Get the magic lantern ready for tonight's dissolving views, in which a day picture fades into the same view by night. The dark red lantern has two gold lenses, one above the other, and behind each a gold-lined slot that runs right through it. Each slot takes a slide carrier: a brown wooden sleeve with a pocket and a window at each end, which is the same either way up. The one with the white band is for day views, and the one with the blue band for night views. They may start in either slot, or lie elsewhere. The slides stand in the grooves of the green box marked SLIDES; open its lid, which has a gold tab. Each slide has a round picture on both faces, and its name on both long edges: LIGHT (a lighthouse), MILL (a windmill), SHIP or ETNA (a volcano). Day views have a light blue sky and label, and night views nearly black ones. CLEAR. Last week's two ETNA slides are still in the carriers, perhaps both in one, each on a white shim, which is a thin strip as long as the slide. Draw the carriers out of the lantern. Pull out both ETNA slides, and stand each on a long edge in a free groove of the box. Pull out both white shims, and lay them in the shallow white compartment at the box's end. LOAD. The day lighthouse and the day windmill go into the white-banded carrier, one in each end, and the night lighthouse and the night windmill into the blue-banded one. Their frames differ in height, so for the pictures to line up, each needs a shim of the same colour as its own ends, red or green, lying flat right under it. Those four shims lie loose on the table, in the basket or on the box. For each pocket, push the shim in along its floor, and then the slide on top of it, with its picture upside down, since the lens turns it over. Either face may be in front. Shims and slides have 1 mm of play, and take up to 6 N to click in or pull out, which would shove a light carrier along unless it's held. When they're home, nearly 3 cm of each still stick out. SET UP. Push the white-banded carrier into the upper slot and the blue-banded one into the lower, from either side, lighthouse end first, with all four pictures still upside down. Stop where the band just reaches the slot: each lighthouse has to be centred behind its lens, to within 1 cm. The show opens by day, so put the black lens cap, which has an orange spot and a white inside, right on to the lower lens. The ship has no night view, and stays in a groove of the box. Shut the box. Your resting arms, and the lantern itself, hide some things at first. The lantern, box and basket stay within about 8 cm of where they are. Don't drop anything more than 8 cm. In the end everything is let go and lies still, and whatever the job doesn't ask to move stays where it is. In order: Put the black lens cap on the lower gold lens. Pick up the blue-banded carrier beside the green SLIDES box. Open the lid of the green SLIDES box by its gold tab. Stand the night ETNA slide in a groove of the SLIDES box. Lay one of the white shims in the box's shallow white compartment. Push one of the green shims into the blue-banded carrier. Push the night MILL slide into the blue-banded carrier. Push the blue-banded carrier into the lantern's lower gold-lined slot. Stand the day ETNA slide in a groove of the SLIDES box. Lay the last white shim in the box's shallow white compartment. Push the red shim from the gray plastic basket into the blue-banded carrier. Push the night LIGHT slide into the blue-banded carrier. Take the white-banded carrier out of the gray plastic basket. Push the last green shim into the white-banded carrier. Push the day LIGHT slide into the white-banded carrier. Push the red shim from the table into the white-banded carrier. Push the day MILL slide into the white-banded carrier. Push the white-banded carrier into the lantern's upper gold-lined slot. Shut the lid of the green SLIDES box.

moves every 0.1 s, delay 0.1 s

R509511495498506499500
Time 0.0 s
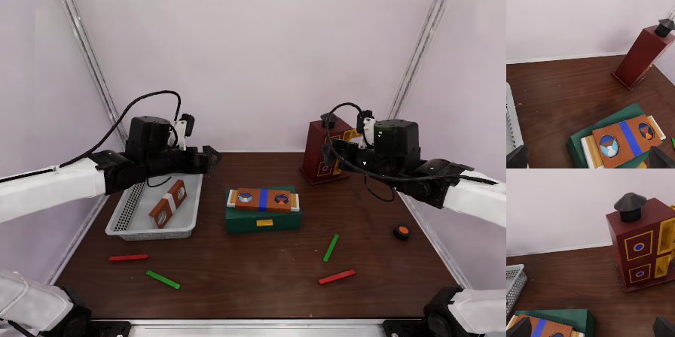C539 R559589383474535590594528517094 L470596384550542575586473457095

R519523491497513498500
R522525490497515497500
R526525487497518497500
R529521487498521498500
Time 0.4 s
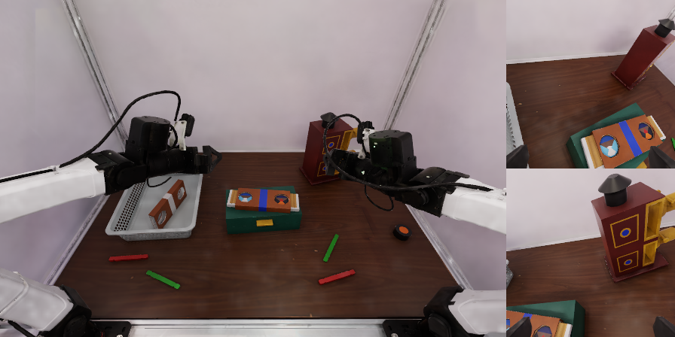C539 R563598380483540590597525507094 L470596384550542575586473457095

R528516489499520499500
R531521488498521498494
R533524487498523497494
R529521487499520497500
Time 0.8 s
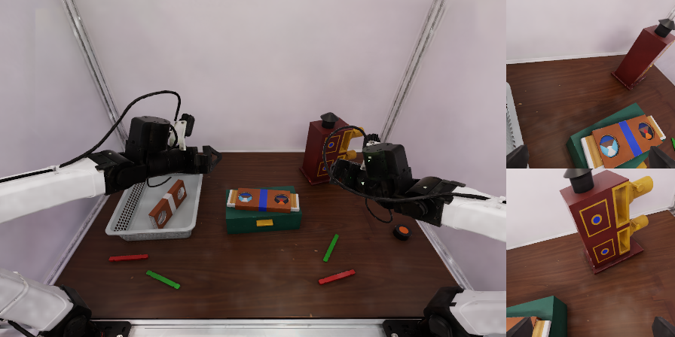C539 R570605377499544590597523490089 L470596384550542575586473457095

R531523486498522496500
R533524486498523496500
R530520487499521497500
R532527485497522495495
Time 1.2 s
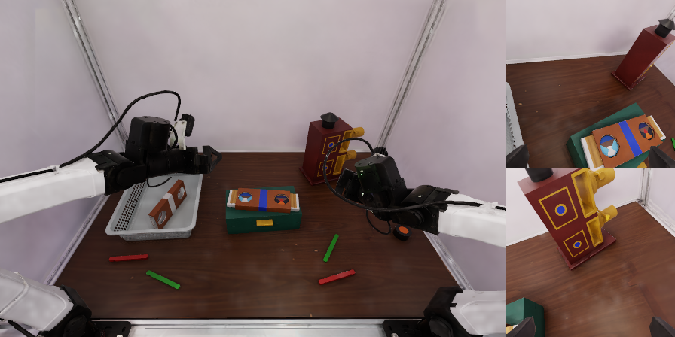C539 R577613373516547587594520473089 L470596384550542575586473457095

R533530484497523495495
R530526486497520495500
R532528484497521494500
R534528483497522494500
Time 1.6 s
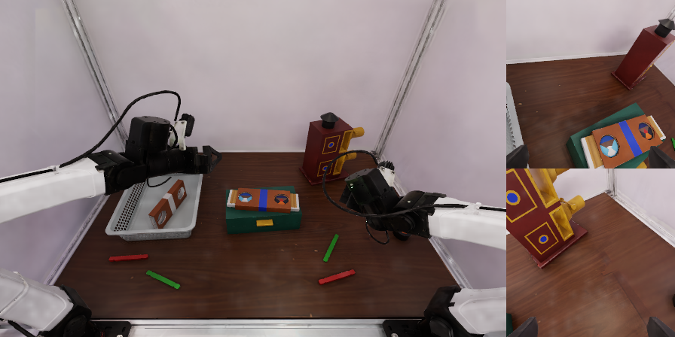C539 R584621370531550581589516456084 L470596384550542575586473457095

R530523485498520494500
R533526482498522493495
R536525481499524493495
R535522482499522493500
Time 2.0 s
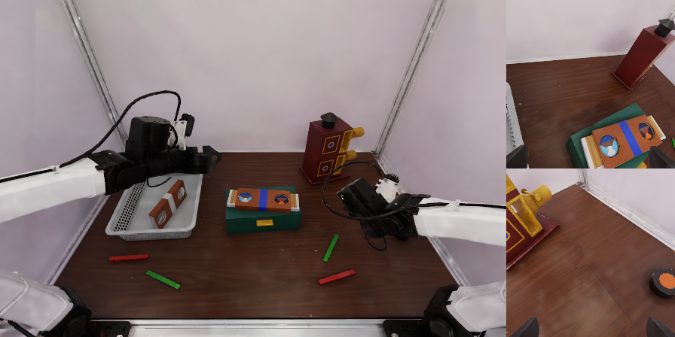C539 R590630366545553572580512441080 L470596384550542575586473457095

R537524480499524493500
R539523480500525494500
R535519482501522494500
R534519484499520492495
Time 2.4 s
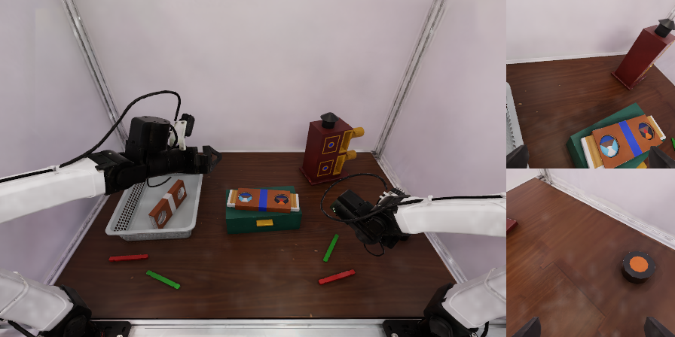C539 R598640361559556558566507425080 L470596384550542575586473457095

R532515486499516490495
R531515488497514489500
R526509491497510489500
R523504495499506491500
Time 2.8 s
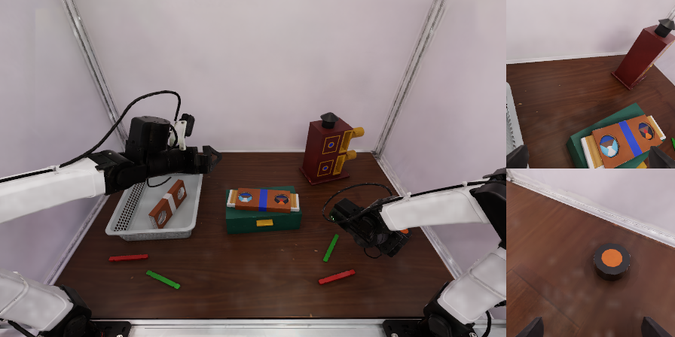C539 R604648358568556547555503417075 L470596384550542575586473457095

R522501499500504491500
R521500501501502492500
R518498504501501492500
R515498504500500492500
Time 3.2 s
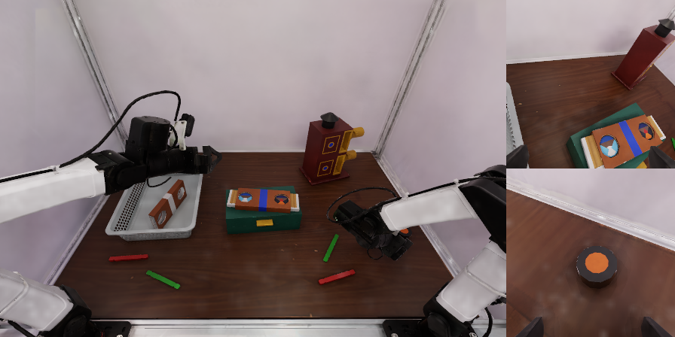C539 R609650358570556544551502414075 L470596384550542575586473457095

R514497505500500492500
R514498503499500491500
R515499502499500491500
R513497501499500491500
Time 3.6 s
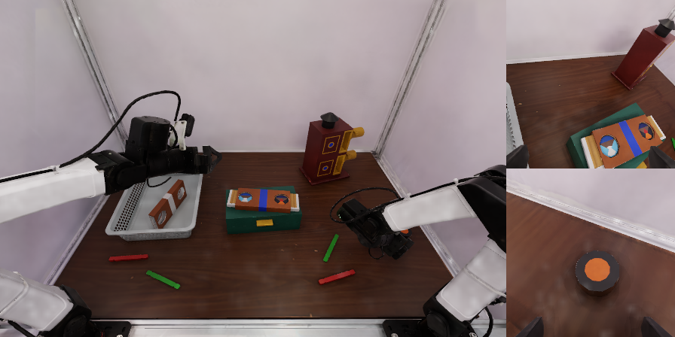C539 R611652359571556543551503414075 L470596384550542575586473457095

R511495500499500491500
R509493500499500492500
R509493499499500492500
R509493498499500492500
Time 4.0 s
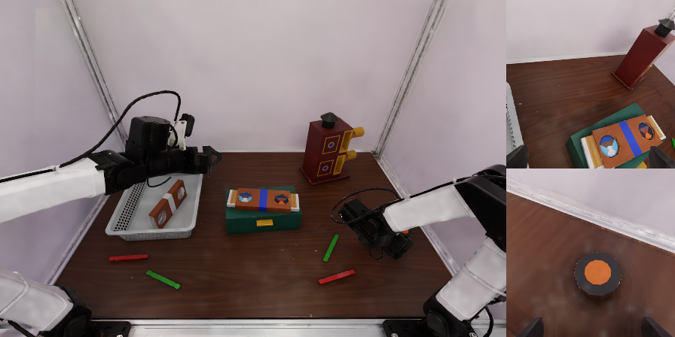C539 R611652360571556544551503414075 L470596384550542575586473457095

R509493498499500492500
R508494497499500493500
R506495497499500494500
R504497498499500496500
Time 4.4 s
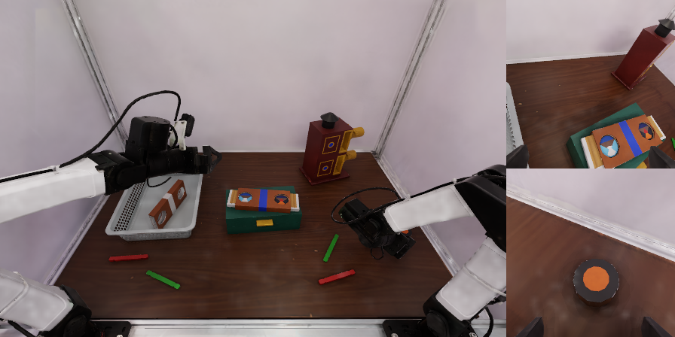C539 R613651360573552544551500414075 L470596384550542575586473457095

R502499498
hold
hold
hold
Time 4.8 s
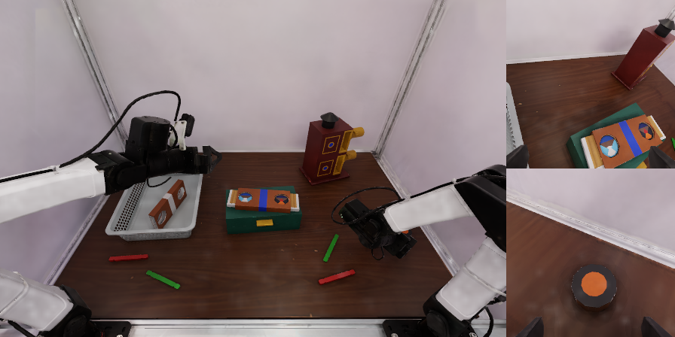C539 R613650360574551544551499414075 L470596384550542575586473457095

hold
hold
hold
R503504509501498501500
R507508517503497502500
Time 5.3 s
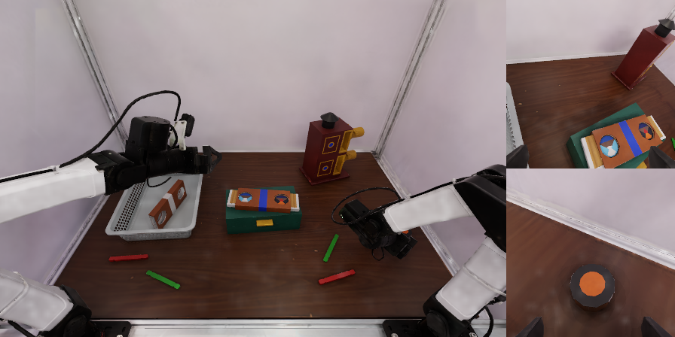C539 R614650359575551543552498414075 L470596384550542575586473457095

R507508517503497502500
R507507520504497503492
R505506521504496503492
R505507519504497504495
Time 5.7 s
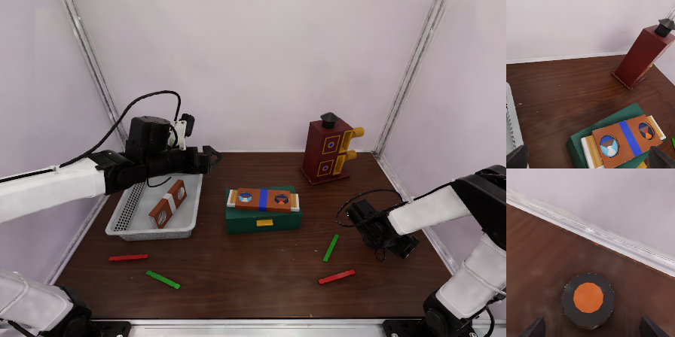C539 R618653362575549544552497414068 L470596384550542575586473457095

R505508514503498504495
R502507512503498505495
R501506510502498505500
R501507509502499505500
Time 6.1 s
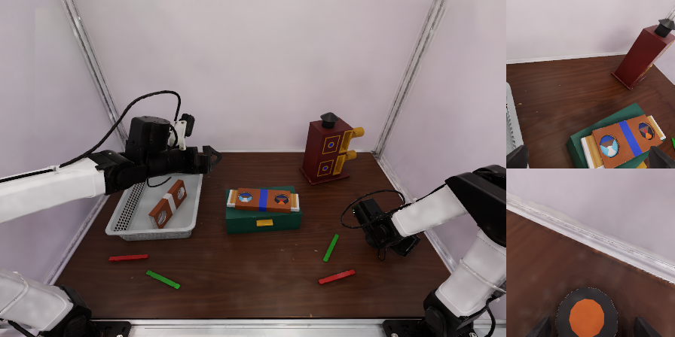C539 R622655363576549543551496414063 L470596384550542575586473457095

R501507508502499505500
R502508507501499505500
R501507507501499505500
R498505508502498505500
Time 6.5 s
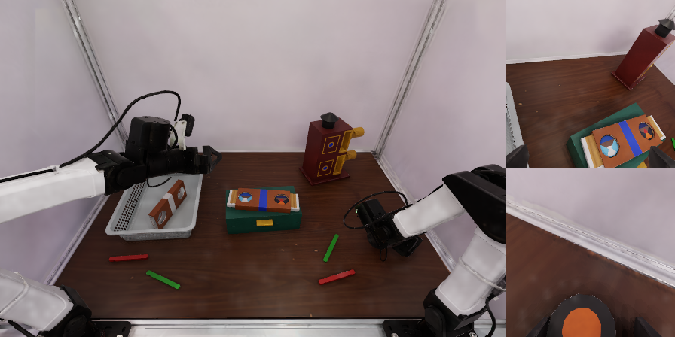C539 R624656362577549541549495413063 L470596384550542575586473457095

R496504508502498505500
R495503508503497505500
R495502508503498505500
R495502507503498505500
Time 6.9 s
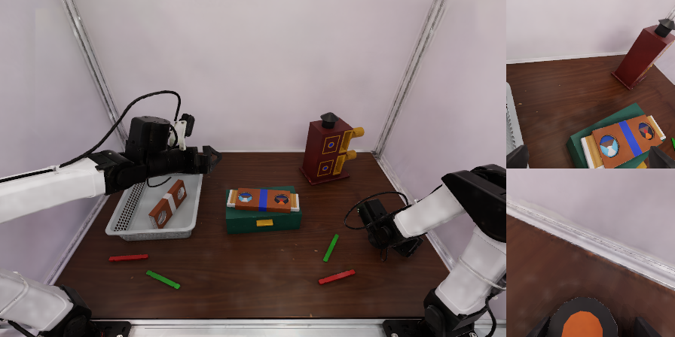C539 R625657362577549541550495413063 L470596384550542575586473457095

R494502508503498505500
R495502507502498504500
R496501506502499503500
R498500504
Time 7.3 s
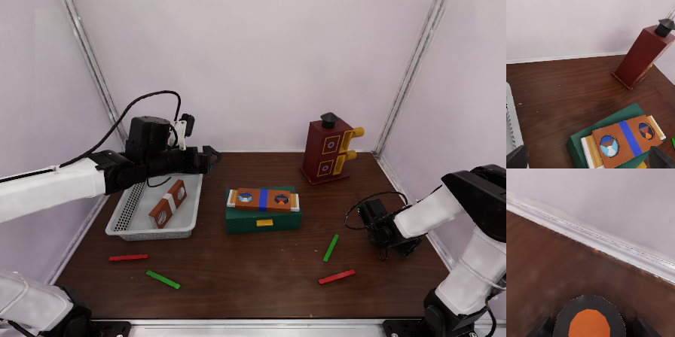C539 R623657364574551543551498414063 L470596384550542575586473457095

R499500502
hold
hold
hold
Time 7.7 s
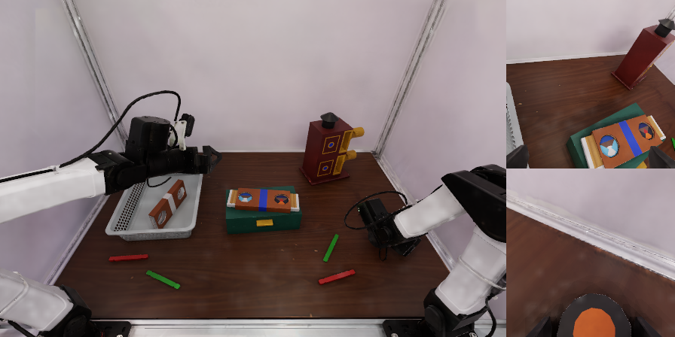C539 R623658364574551544551499414063 L470596384550542575586473457095

hold
R500499501500500500495
R500499501500500500495
R500499501500500500495
R500498501500500500495
R500498501500500500495
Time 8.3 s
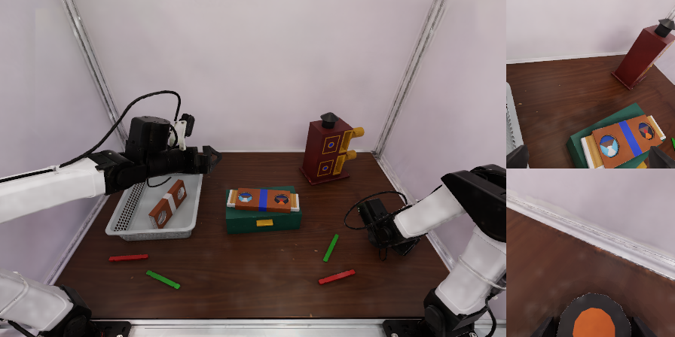C539 R623658364574551544551499414056 L470596384550542575586473457095

R500499501500500500495
R500499501500500500495
R500499500500500500495
R500499500500500500495
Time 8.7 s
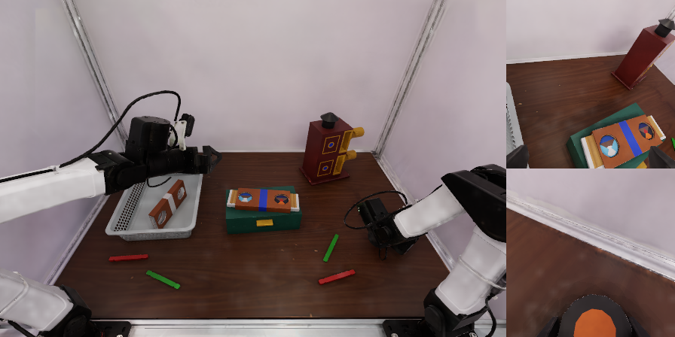C539 R623657364574551544551499414049 L470596384550542575586473457095

R500499500500500500495
R500499500500500500495
R500499500500500500495
R500499500500500500495
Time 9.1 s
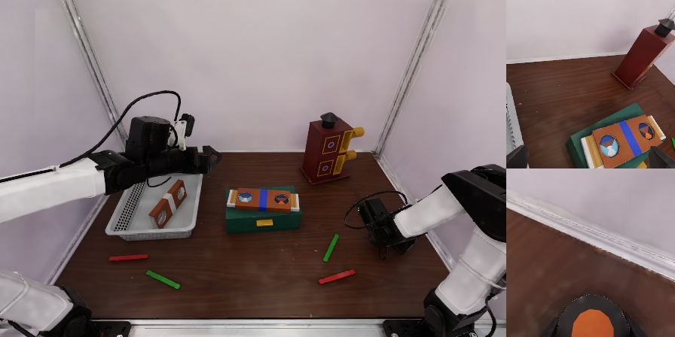C539 R623657364574551543551499414047 L470596384550542575586473457095

R500499500500500500508
hold
hold
hold
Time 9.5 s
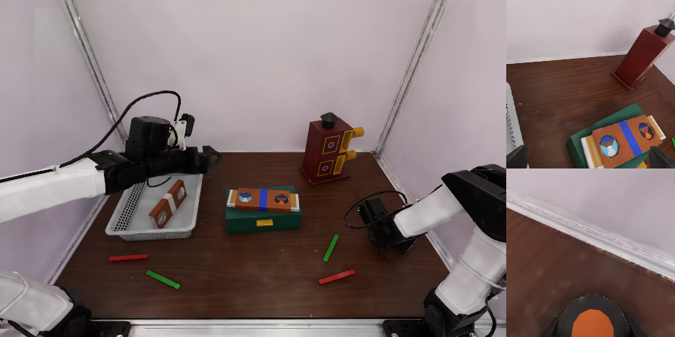C539 R623657364574551543551498414047 L470596384550542575586473457095

R500486495497500501500
R500472490494500502500
R493466493493501509500
R487470497491503517500
R483489496486504522500
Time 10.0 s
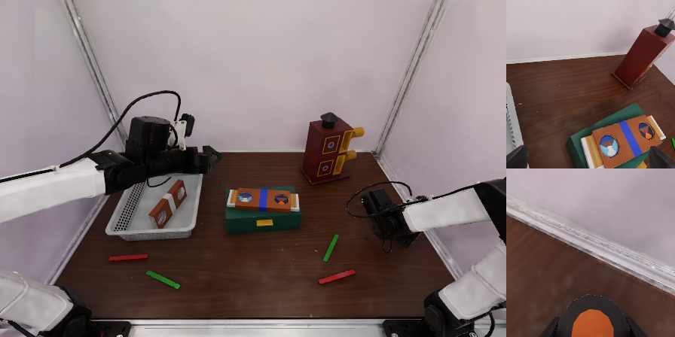C539 R621645366570556544552503414047 L470596384550542575586473457095

R482505492482504525500
R481513488481504526500
R479514489482504527500
R477512493483504528500
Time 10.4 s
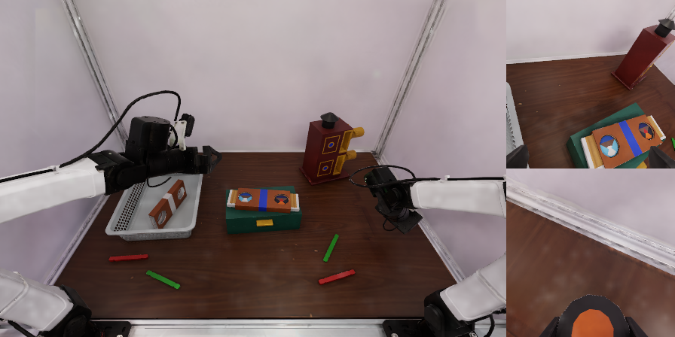C539 R617643367556576534548504412047 L470596384550542575586473457095

R475512495483504528500
R474511495484504529500
R473511495484504529500
R473510495484504529500
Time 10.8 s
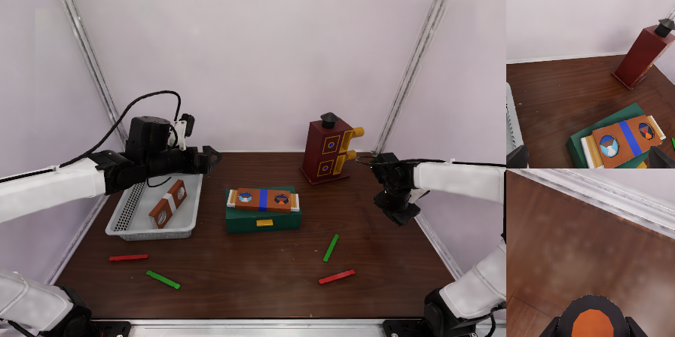C539 R611643369535591523543506410047 L470596384550542575586473457095

R472508496484504529500
R471507497484504529500
R471506497485504530500
R471506497485504530500
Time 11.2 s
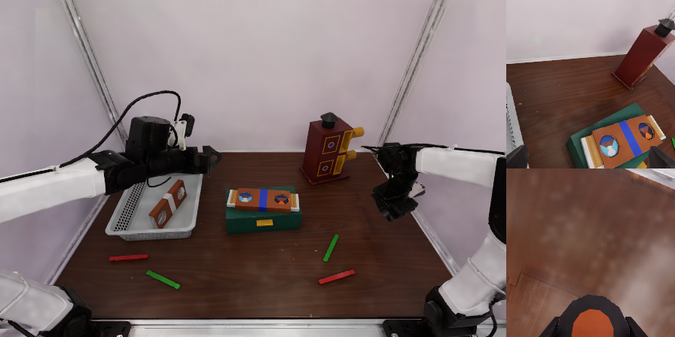C539 R605643371511599511537506407047 L470596384550542575586473457095

R471505496484503530500
R470504498485503530500
R469503499485502530500
R470507500486502530500
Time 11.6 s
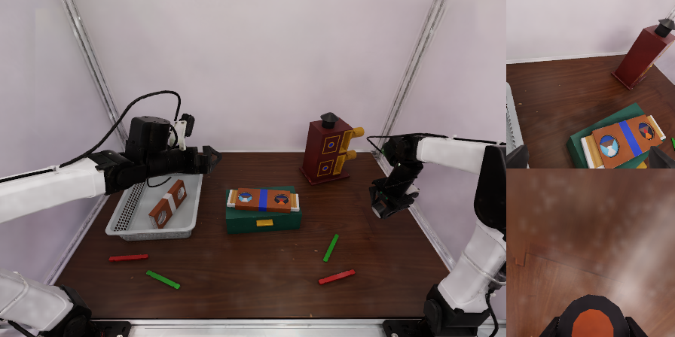C539 R600642373487599502531506405047 L470596384550542575586473457095

R471510501487502530500
R478516499490501522500
R483517496492501515500
R488516496495500509500
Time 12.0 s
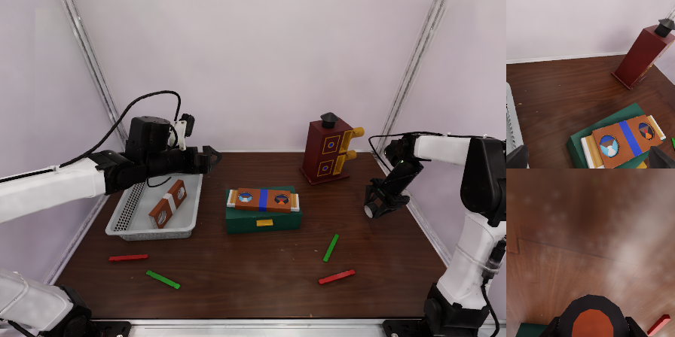C539 R596646375468594494527503404047 L470596384550542575586473457095

R491515496497500506500
R493518496497500505500
R494520494496500504500
R494521493495500504500
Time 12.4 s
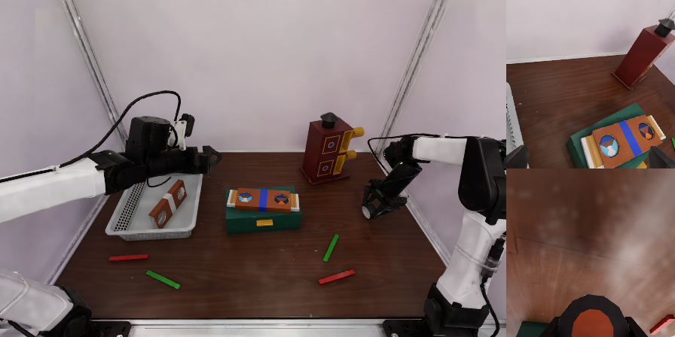C539 R595647375466594495527504404047 L470596384550542575586473457095

R495522493495500503500
R495519493495500503500
R495516493496500503500
R495513493496500503500
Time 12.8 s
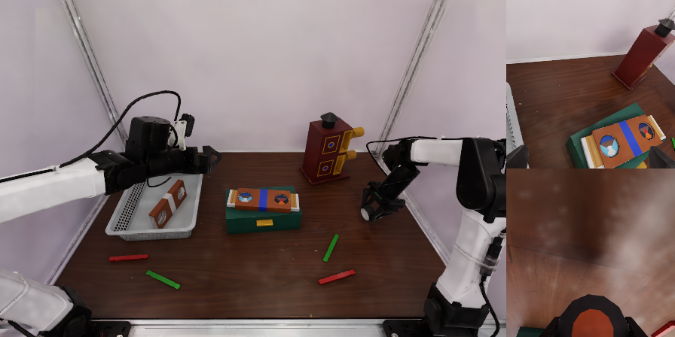C539 R595649376466594494527504404047 L470596384550542575586473457095

R495512492496500503500
R494512492495500503500
R494512491495500503500
R495510492496500503500
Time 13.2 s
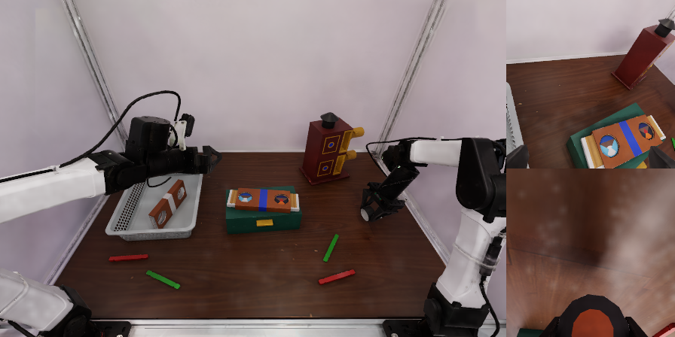C539 R595651375466594493527503404047 L470596384550542575586473457095

R495506494497500503500
R496502498
R498500501
hold
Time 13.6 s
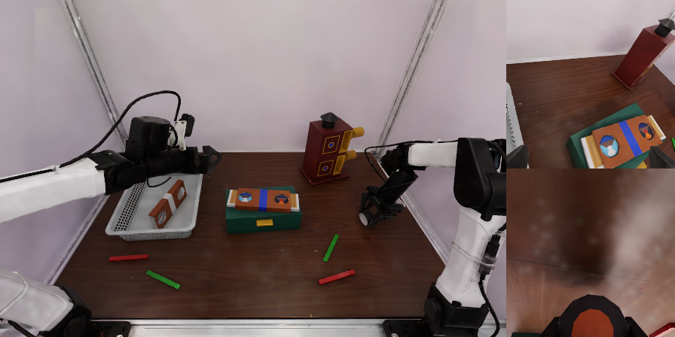C539 R594653373464593491527501404047 L470596384550542575586473457095

hold
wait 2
R500502502
R500505503501499500500
R500505503
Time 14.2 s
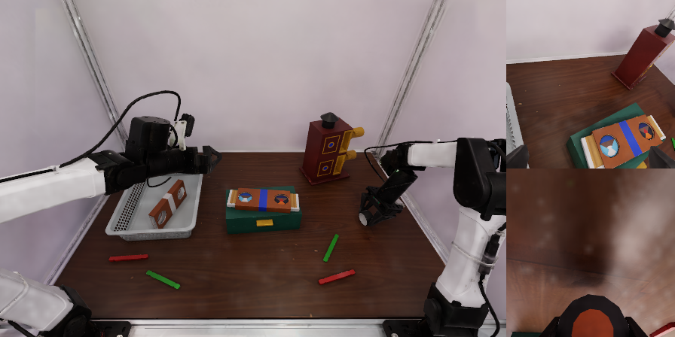C539 R594653373463593490527501404047 L470596384550542575586473457095

R501507502
R500507499
R500507498
R500505498
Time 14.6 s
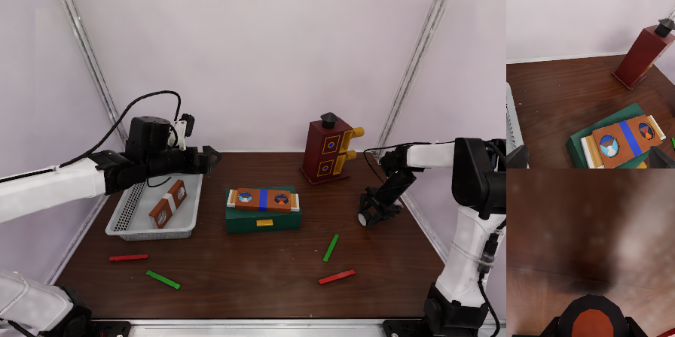C539 R594655374463593491528502404047 L470596384550542575586473457095

R500502499
hold
hold
hold
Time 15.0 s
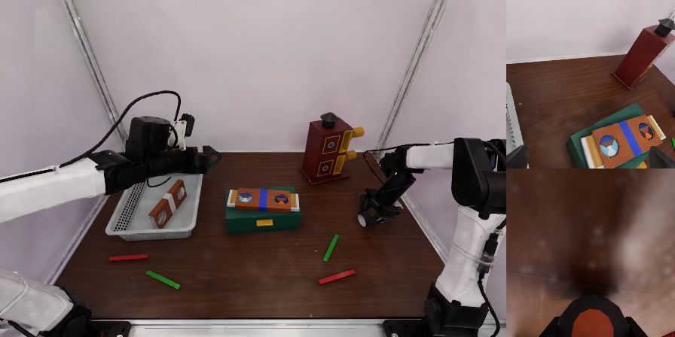C539 R594656374463593491528502404047 L470596384550542575586473457095

hold
hold
hold
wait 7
R501500500499500499520
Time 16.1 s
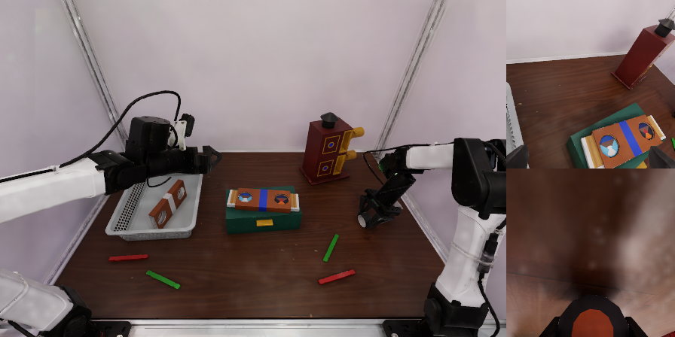C539 R594656374463593491528502404047 L470596384550542575586473457095

R501500500499500499520
R501500500499500499513
hold
hold
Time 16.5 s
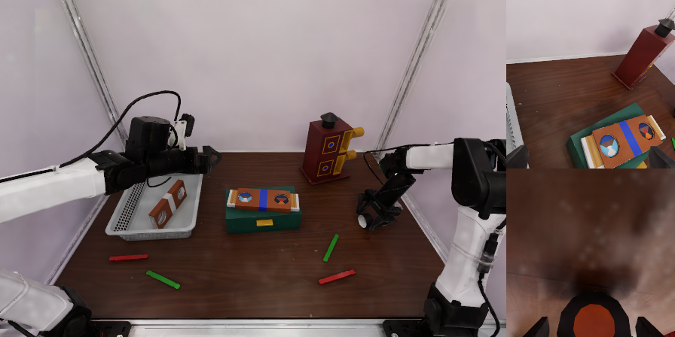C539 R594656374463593491528502404066 L470596384550542575586473457095

hold
R501500500500501499510
R501500501500501499510
R501500501500501499507
hold
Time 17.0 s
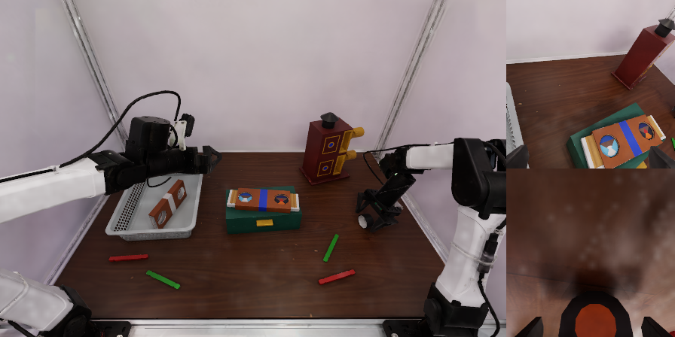C539 R594656373463593491528501404076 L470596384550542575586473457095

hold
hold
R503500502502501493500
R505501503504502485500
